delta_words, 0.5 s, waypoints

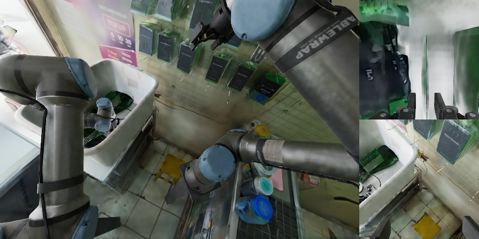R 129 227 515, -20 88 43, 92 2 40, 88. L -327 948 526, 0 100 -1, 43 0 90, 26. Camera 663, 15 80 59, 98 -19 0

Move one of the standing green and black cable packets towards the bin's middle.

L down 8 tipaway 0 close 1
